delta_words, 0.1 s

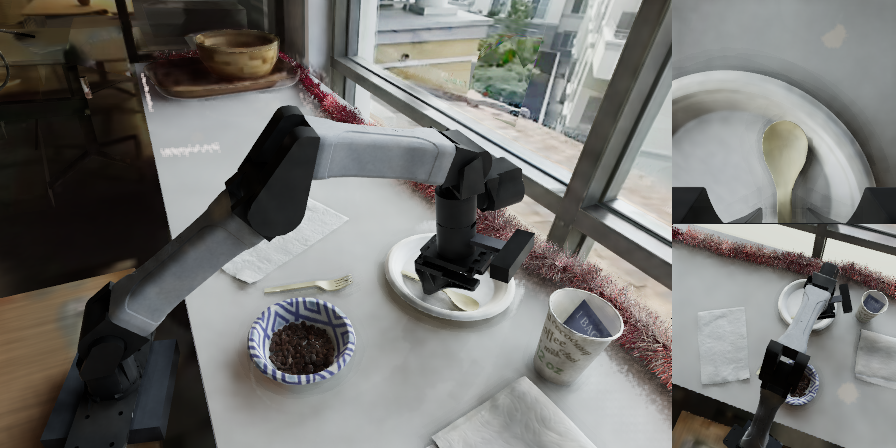R 185 490 530, 20 98 -3, -64 11 -76, 37. Camera 507, 2 58 82, 100 -4 0

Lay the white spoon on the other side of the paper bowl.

R up 1 away 2 tipaway 0 close 1
